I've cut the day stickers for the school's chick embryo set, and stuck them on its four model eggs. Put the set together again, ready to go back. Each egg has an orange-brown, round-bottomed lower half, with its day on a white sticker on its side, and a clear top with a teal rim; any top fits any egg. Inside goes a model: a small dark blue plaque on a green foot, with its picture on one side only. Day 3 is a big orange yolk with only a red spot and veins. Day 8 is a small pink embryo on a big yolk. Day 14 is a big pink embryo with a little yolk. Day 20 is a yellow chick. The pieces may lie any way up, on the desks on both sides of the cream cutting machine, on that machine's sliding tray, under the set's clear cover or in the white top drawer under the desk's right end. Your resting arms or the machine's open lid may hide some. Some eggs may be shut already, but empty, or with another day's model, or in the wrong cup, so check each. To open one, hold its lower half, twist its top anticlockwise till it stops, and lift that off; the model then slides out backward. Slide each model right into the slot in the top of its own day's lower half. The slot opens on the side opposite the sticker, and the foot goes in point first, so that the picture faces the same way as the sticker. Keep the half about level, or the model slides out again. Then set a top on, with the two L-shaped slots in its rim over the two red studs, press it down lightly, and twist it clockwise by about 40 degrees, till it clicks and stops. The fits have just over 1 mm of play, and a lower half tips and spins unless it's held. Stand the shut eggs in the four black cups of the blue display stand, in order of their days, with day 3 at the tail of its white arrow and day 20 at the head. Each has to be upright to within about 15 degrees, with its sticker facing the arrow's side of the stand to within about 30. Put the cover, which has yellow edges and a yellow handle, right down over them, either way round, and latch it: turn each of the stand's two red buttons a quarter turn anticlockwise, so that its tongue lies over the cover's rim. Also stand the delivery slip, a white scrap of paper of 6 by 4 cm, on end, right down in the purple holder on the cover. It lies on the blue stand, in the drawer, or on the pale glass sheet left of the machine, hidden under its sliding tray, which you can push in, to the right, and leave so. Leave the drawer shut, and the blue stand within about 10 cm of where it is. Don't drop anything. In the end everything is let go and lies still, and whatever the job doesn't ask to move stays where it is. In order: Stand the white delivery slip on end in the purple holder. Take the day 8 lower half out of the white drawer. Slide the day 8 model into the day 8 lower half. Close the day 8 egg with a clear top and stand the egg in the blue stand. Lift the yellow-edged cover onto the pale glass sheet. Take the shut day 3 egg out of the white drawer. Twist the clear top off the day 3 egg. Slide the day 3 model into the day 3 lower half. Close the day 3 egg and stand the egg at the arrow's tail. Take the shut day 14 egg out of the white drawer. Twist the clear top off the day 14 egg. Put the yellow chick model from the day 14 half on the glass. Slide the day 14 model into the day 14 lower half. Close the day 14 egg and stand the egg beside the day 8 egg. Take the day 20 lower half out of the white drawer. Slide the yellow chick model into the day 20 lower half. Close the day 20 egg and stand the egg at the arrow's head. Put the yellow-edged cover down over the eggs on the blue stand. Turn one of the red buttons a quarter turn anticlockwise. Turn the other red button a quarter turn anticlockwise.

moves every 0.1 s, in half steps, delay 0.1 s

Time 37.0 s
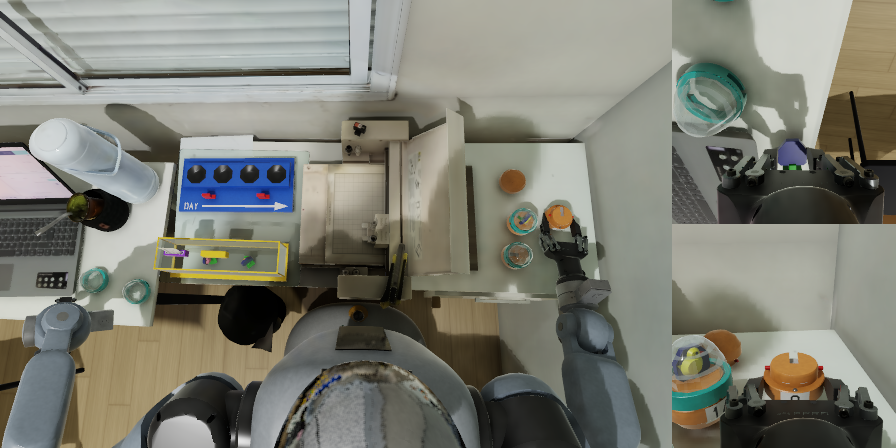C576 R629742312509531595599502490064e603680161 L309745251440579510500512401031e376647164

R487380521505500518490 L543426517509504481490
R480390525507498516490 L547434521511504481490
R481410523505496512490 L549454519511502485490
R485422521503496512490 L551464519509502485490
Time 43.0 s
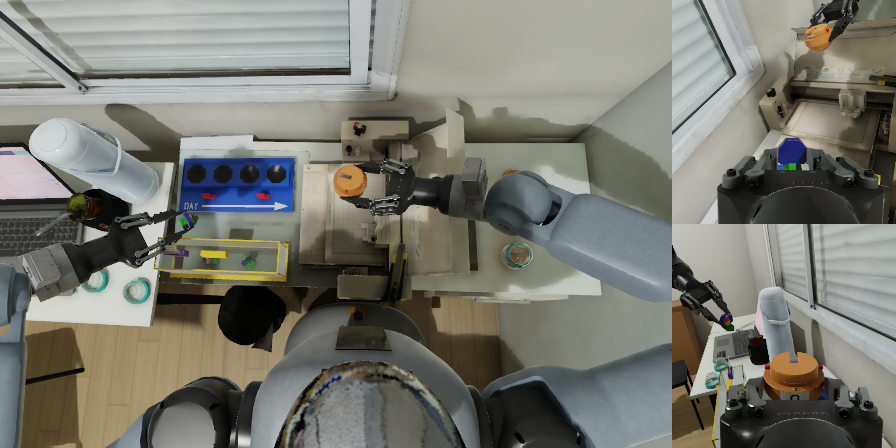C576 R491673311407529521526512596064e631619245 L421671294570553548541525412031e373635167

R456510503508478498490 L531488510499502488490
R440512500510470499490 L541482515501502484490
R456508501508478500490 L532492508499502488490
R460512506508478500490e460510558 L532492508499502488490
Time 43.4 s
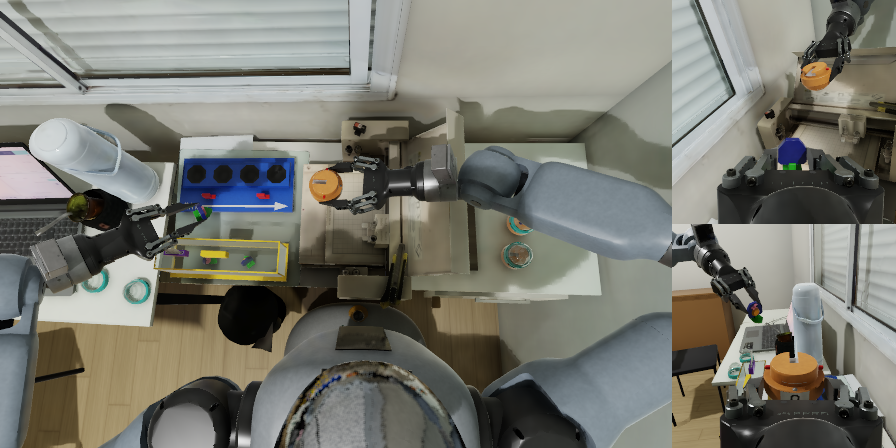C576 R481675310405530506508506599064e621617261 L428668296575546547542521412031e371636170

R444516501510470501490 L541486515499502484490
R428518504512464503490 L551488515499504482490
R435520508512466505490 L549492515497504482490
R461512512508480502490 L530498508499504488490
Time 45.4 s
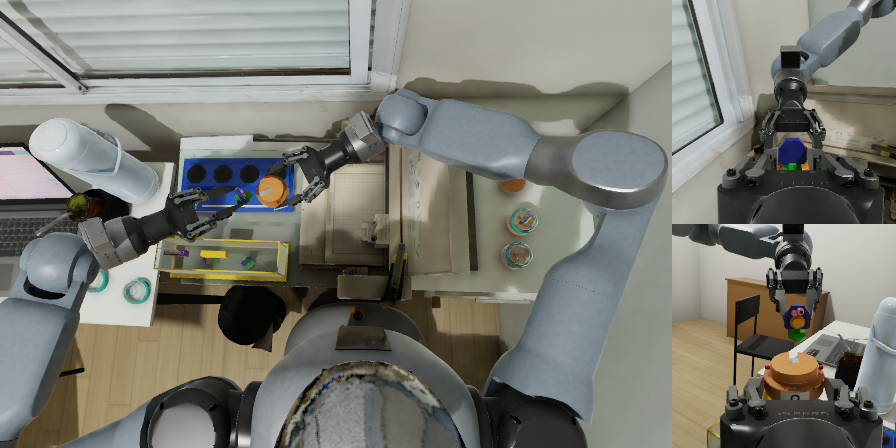C576 R454684310412526461457489590064e587626293 L445670304584531545543512411031e365636182

L502504498
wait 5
L504502500500502500490
L510504501500506500490
L510506503500506500490
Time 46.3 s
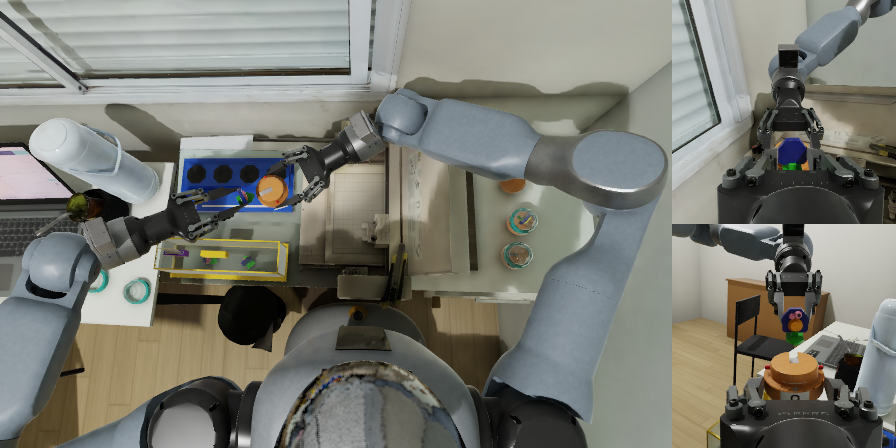C576 R454684310412526461457489589064e587626293 L446670304585531543542512410031e365636183

L506506504500504500490
L504508504
L504510504
L500508504
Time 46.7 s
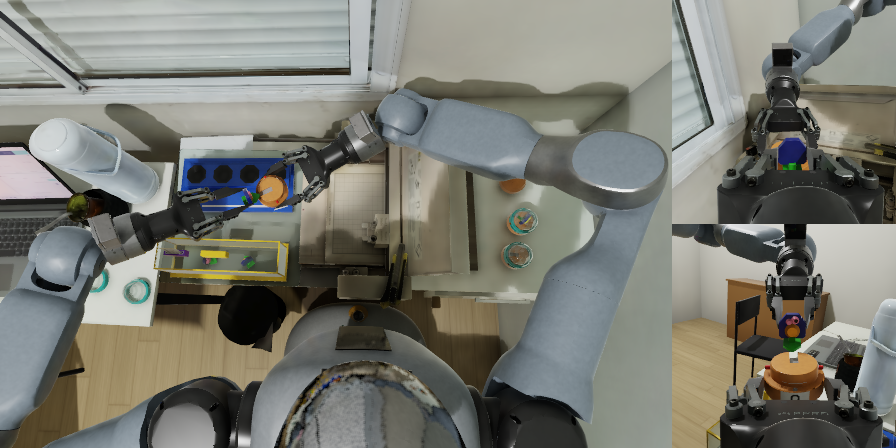C576 R454684310412526461457489589064e587626293 L448671304586531541539512409031e363636186

L502506504
L502508506
L502508504
L504504506
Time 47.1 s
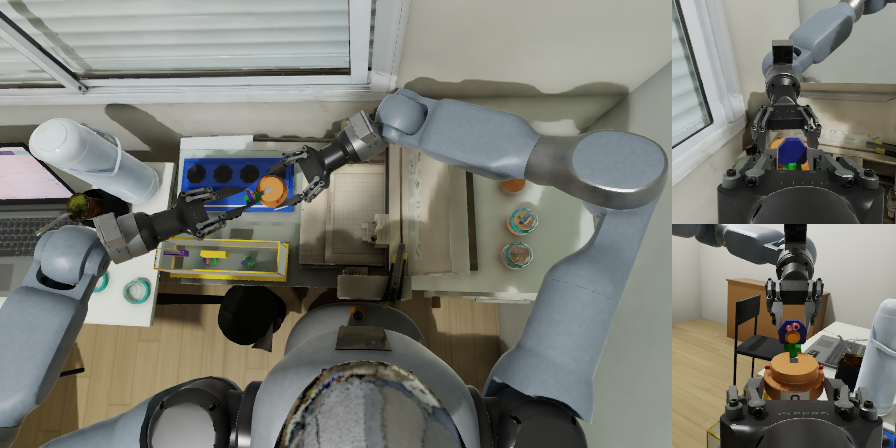C576 R454684310412526461457489589064e587626293 L449673305586531541539512409031e363636187

L506500506
L506500504
L508500504
L510500505
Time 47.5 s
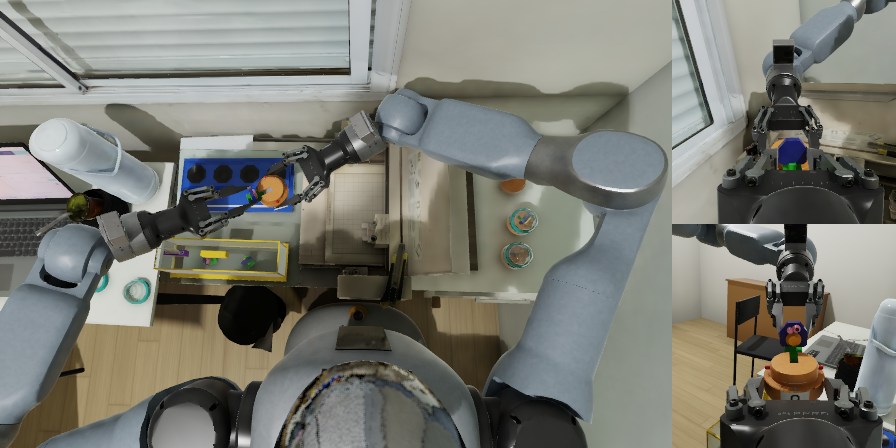C576 R454684310412526461457489589064e587626293 L450673306586531541539512409031e363636188

L512500505
L512500505
L508500502
L508500504
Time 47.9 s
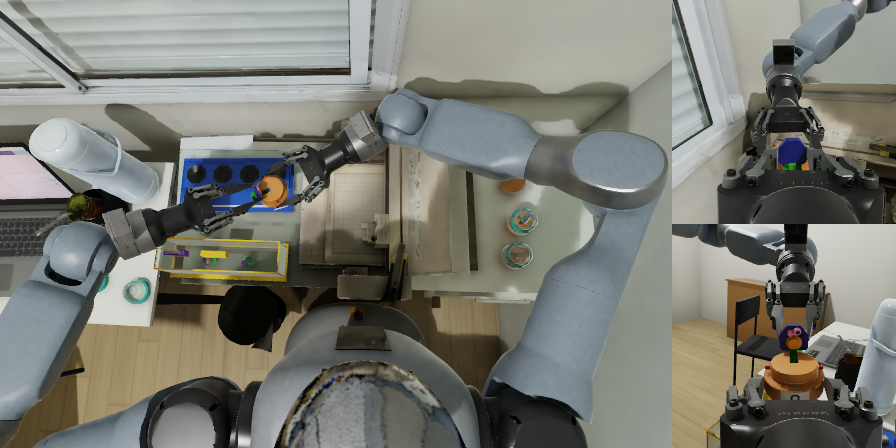C576 R454684310412526461457489589064e587626293 L452673307586531541539512409031e362636190

L510500507
L512500505
L508500504
L510500505
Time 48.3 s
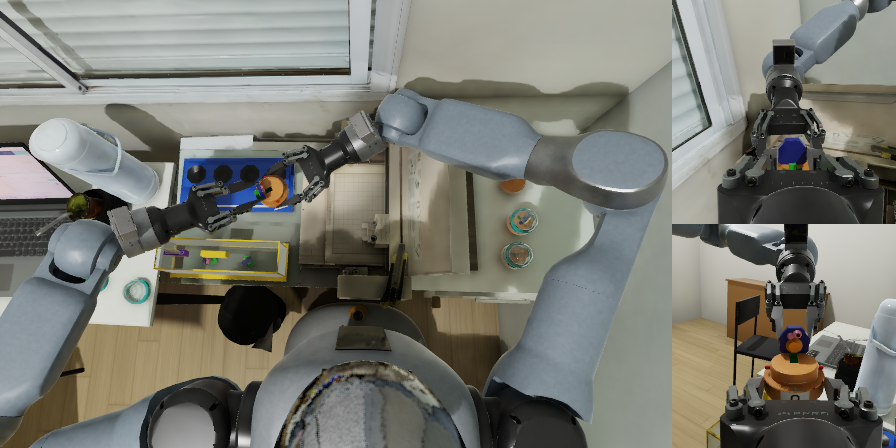C576 R454684310412526461457489589064e587626293 L454673308586531541539512409031e362635192

L512500505
L512500505
L508500504
L510500505
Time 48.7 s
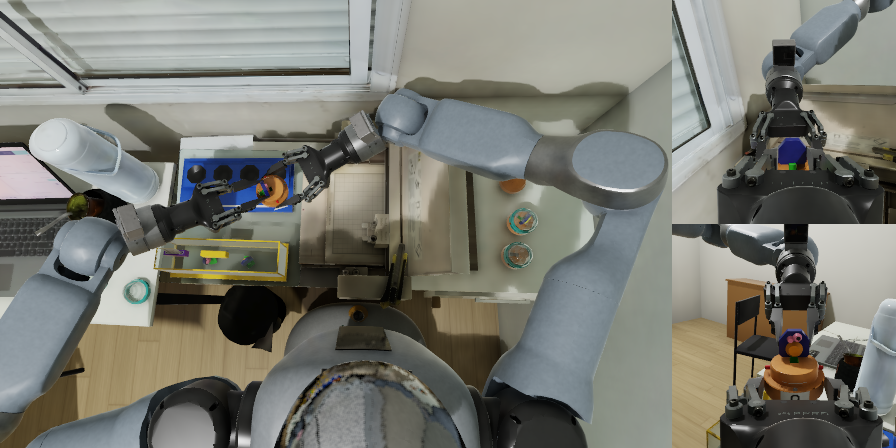C576 R454684310412526461457489589064e587626293 L456673309586531541539512409031e361635193

L510500505
L512500505
L510500505
L506500502
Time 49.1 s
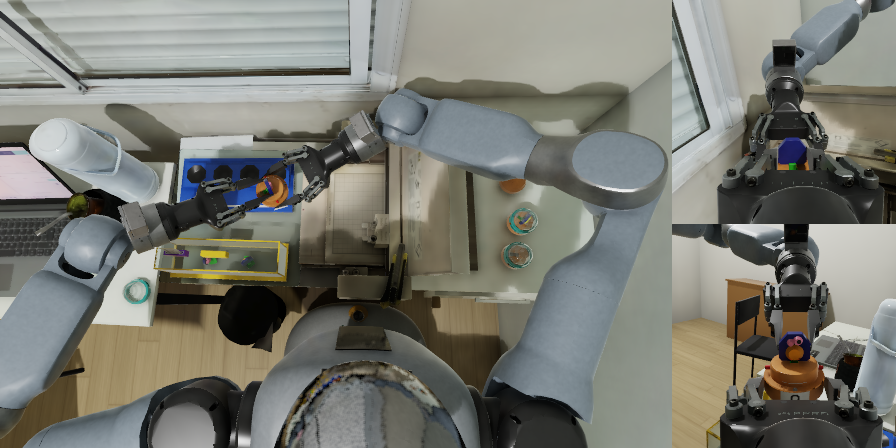C576 R454684310412526461457489590064e587626293 L457673310586531541539512409031e361635195

hold
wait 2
L502500500500500498540
L502500500500500498540
L502498500500500500540
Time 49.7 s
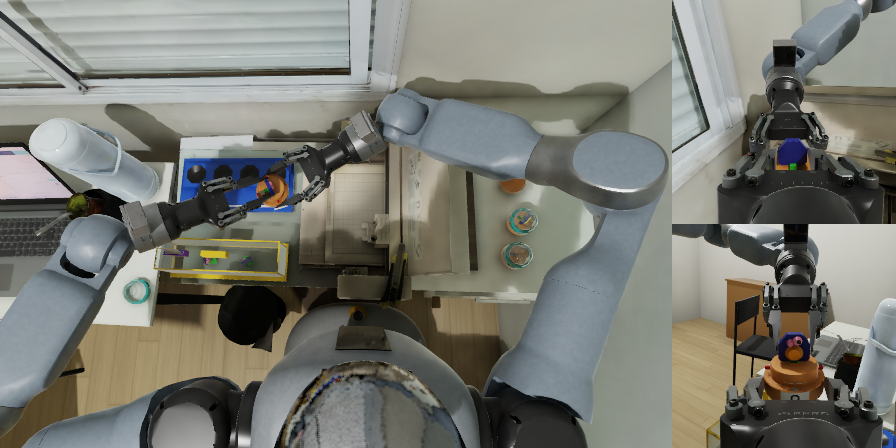C576 R454684310412526461457489590064e588626293 L458674310586530541539512409044e361635195

L500498500500500500527
L500496502500500500514
L498498502500500500506
hold
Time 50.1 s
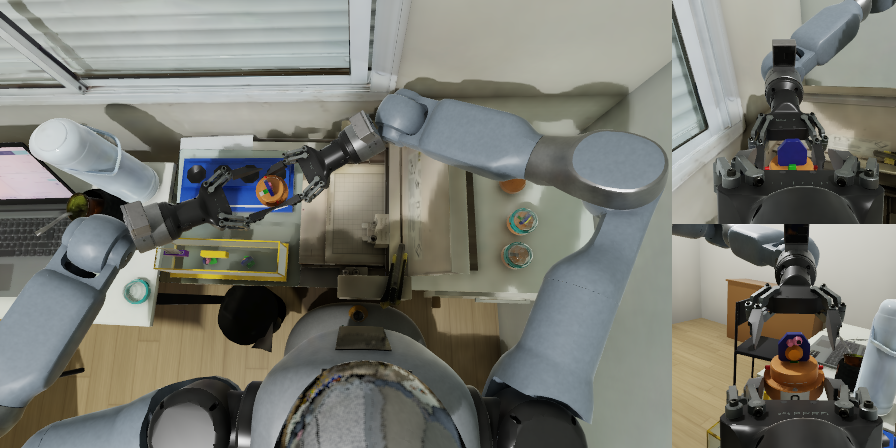C576 R454684310412526461457489589064e587626293 L458674310586530541539511409079e361635195

hold
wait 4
L475494486
L448488473502500504500
L453490483
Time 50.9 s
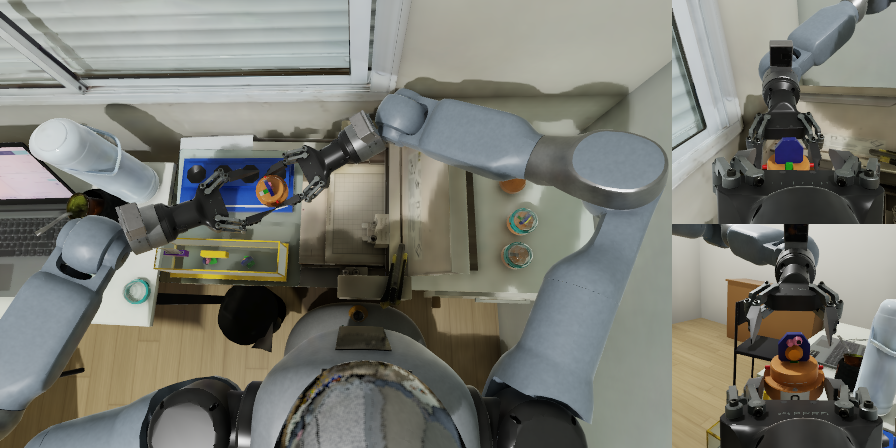C576 R454684310412526461457489589064e587626293 L453672307586531540538512408080e362636192

L459504481502498508500
L452518467501500514500
L438522462503498516500
L461514478503498510500
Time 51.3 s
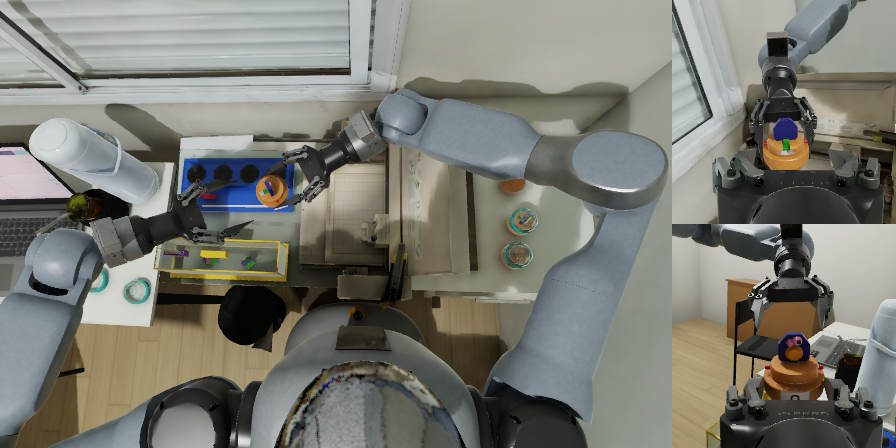C576 R454684310412526461457489589064e587626293 L444675301583538541537517409080e365636182

L463518478501500510500
L456528465501502514500
L442534462501498518500
L465522476501498512500
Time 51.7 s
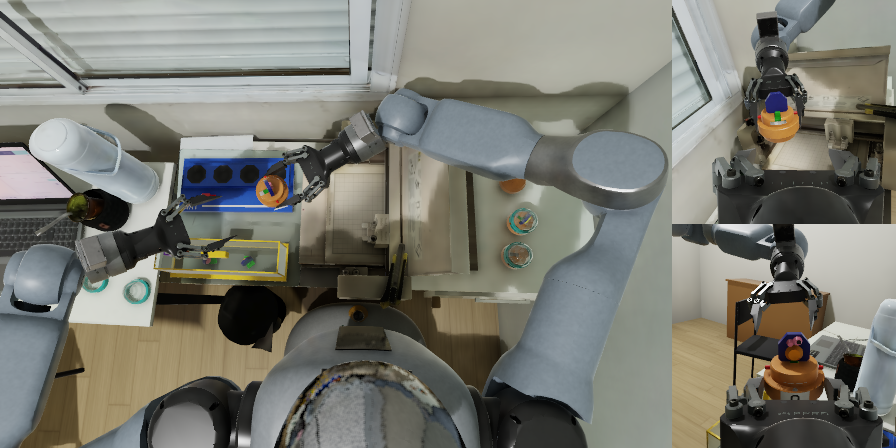C576 R454684310412526461457489589064e587626293 L436679296580544541536521409080e368635176

L465520476501500512500
L456528467501502518500
L442532464501500522500
L463520478499500512500
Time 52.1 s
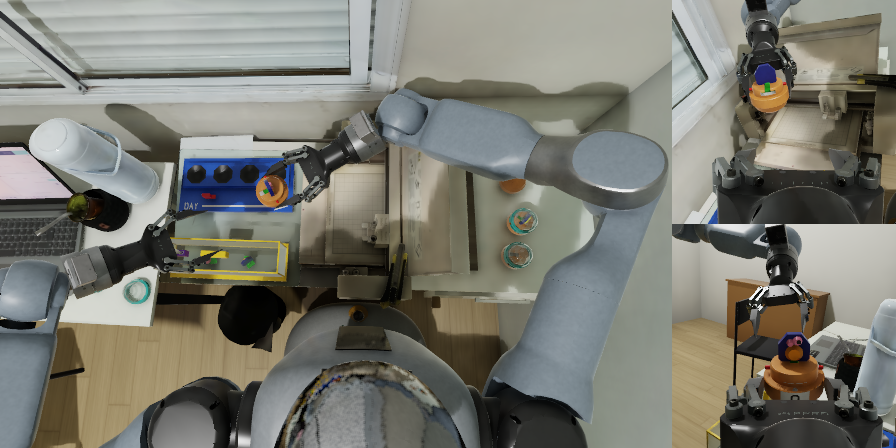C576 R454684310412526461457489589064e587626293 L428684290574553541533526409080e372634169

L463520480499502514500
L450528471499504522500
L438530468499502524500
L438530470498502526500
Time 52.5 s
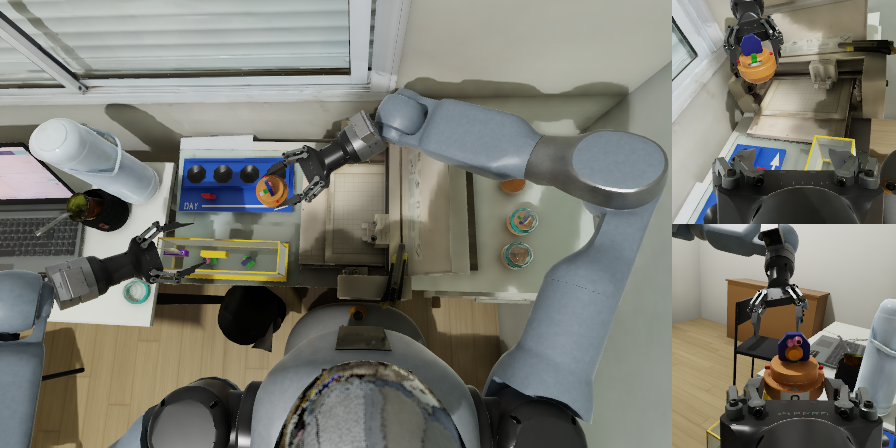C576 R454684310412526461457489589064e587626293 L419689285568562540527529408080e374633165

L436532470498502528500e515500481
L445526475499502524500
L447526479497502524500
L443530477496504528500
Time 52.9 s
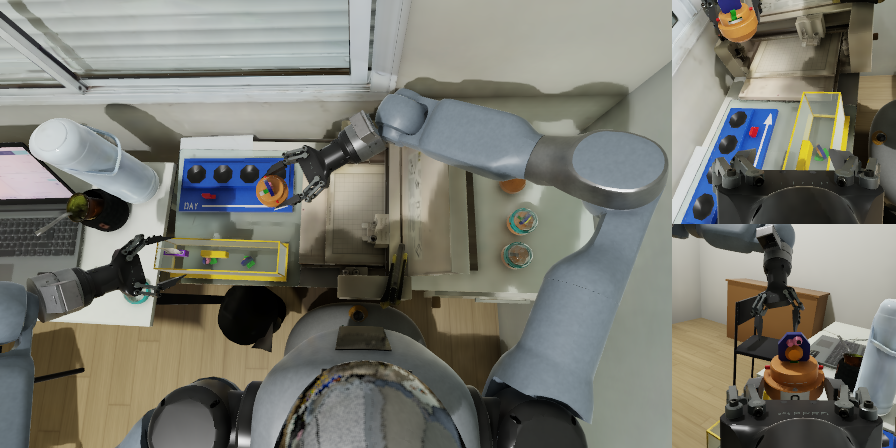C576 R454684310412526461457489589064e587626293 L406695279555574538520532407080e377633162

L455526481497504522500
L455528479495504524500
L445536477492506530500
L465524482495504522500
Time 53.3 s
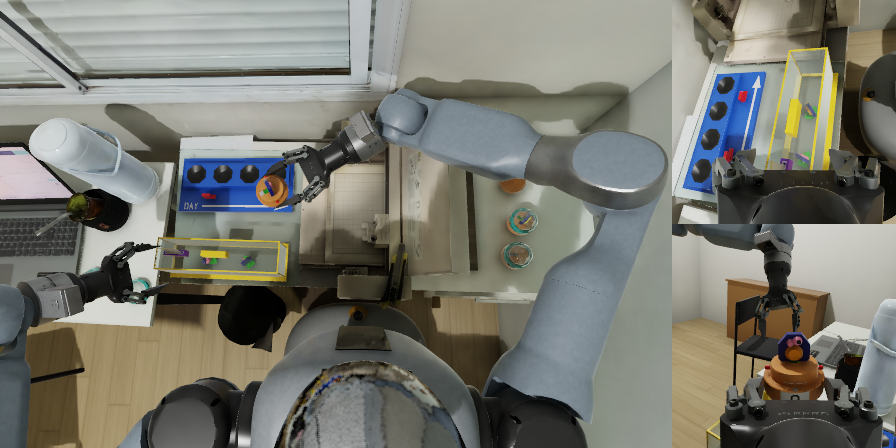C576 R454684310412526461457489589064e587626293 L395701275541585534511532406080e378631161

L465526482495504522500
L451536479492506532500
L469524486495504520500
L475522486495506520500e498506502
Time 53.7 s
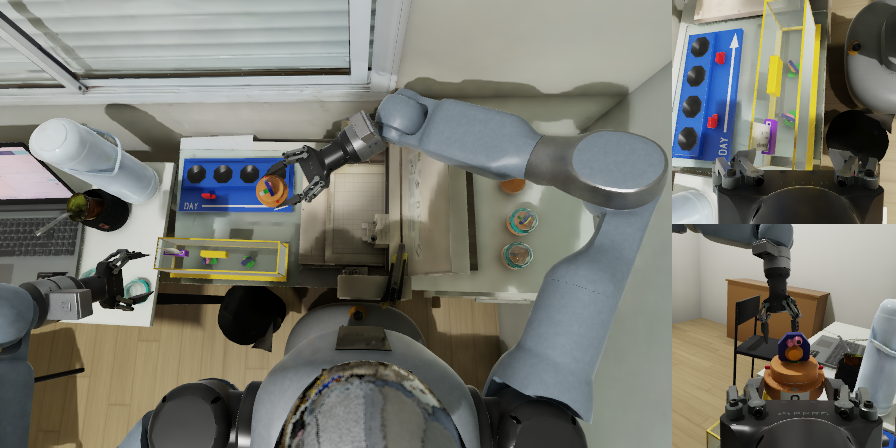C576 R454684310412526461457489589064e587626293 L386707272526592529503529404080e378629161

L457534481490508529500e496508504
L455540479488508533500
L457542481488508533500
L459544479488508533500
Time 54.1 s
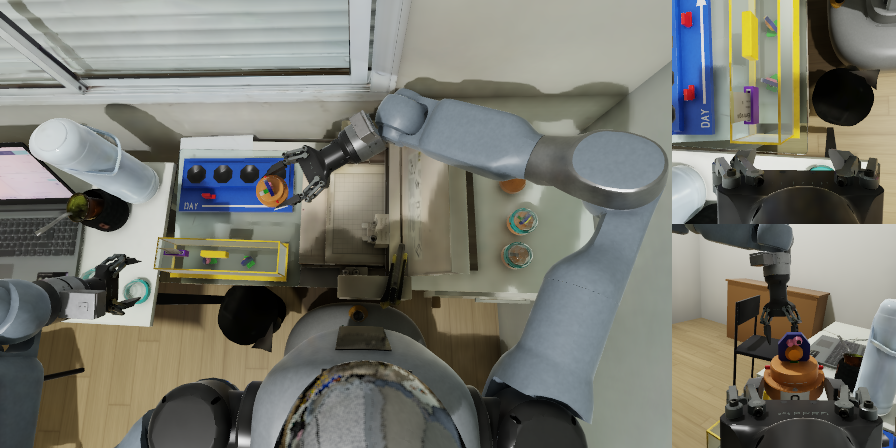C576 R454684310412526461457489589064e587626293 L374714268503598521492521403080e376629163

L461544480486508533500e485502519
L463544480484506533500e480510527
L469544484486506531500
L487530489491506517500
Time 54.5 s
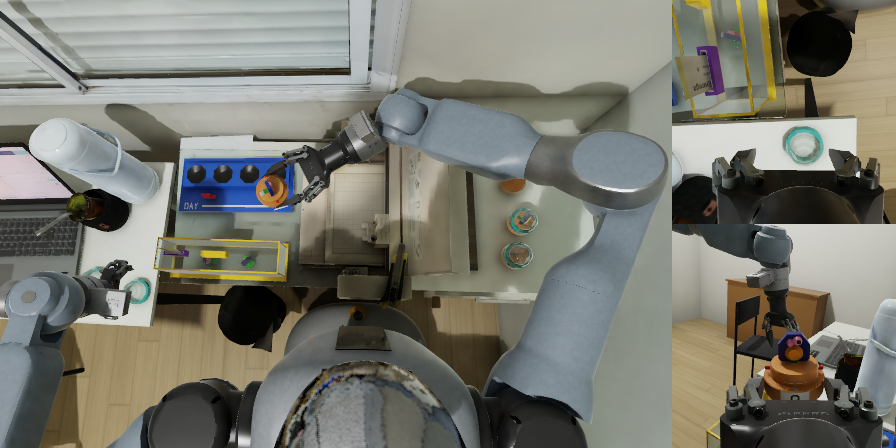C576 R454684310412526461457489589064e587626293 L365721265481597513485510402080e373629167

L493532490491504513500
L484534493491504517500e480512531
L491538491489504515500e480518533
L496524496493502510500
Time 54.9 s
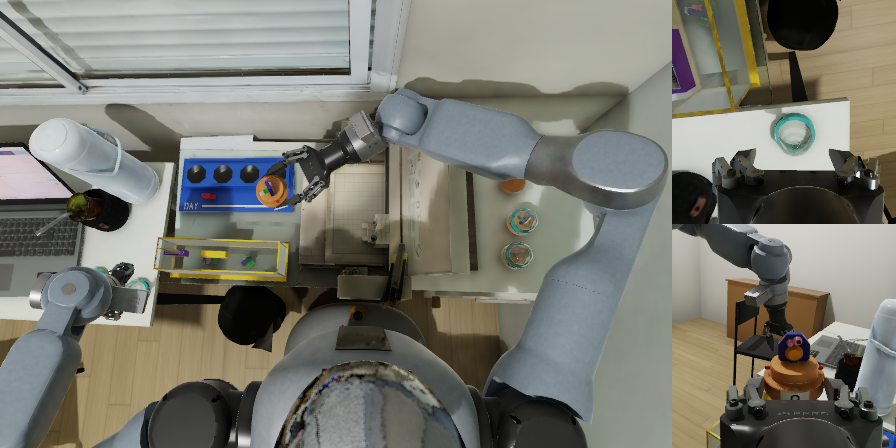C576 R454684310412526461457489589064e587626293 L361728263468594507482501402080e370629173

L498520498
L496520498
L496522496
L496518496e500514500
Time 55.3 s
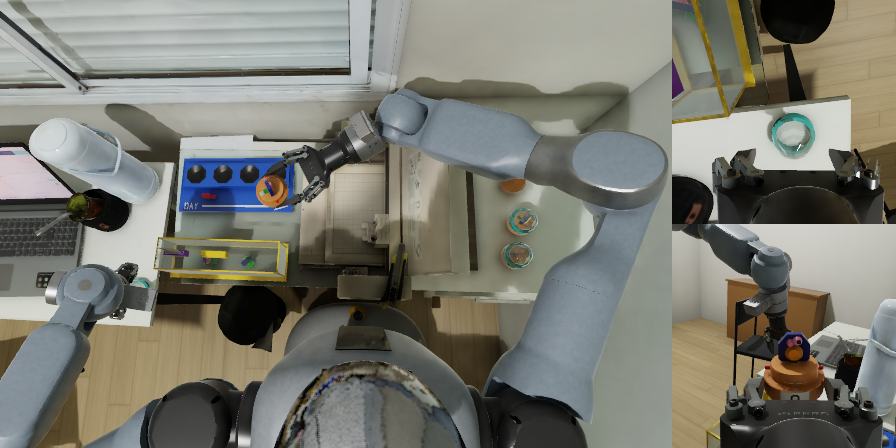C576 R454684310412526461457489589064e587626293 L361731264466594506481500402080e368630176

L498516496e500516498
L498514498
L496514498
L498514500
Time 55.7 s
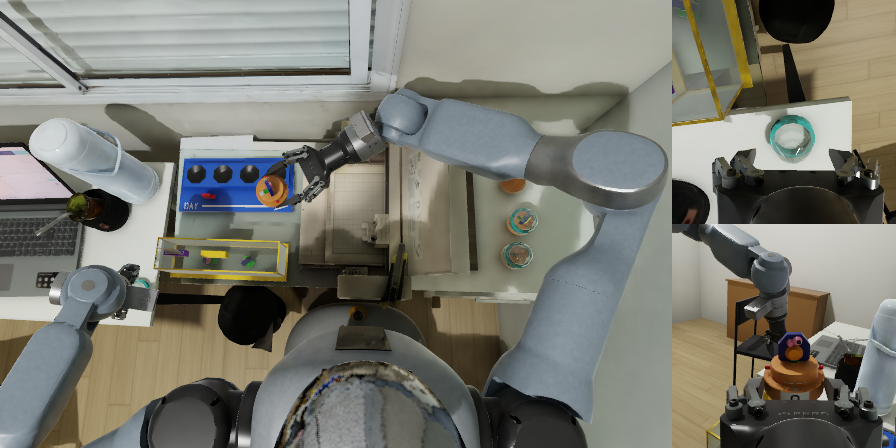C576 R454684310412526461457489589064e587626293 L360734264466594506481500402080e368632176

L498510498
L500506498
L500504498
L500504496
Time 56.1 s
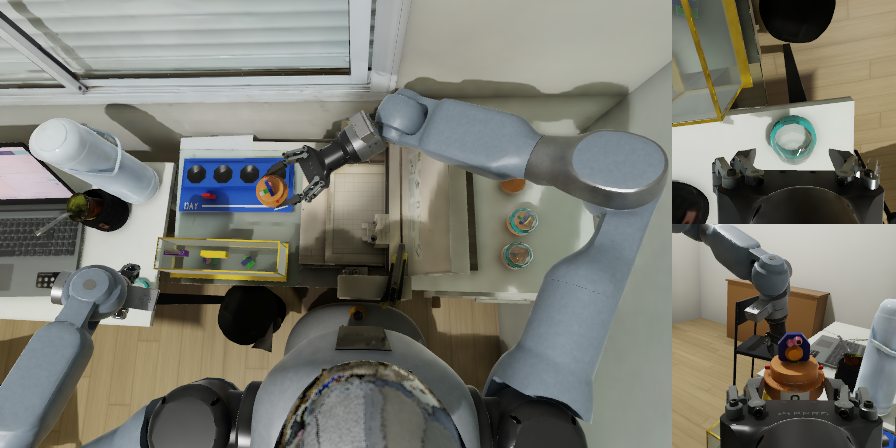C576 R454684310412526461457489589064e587626293 L359735264466594506481500402080e368632176

L500502496
L502502496
L500502496
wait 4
L500506500
L498510500
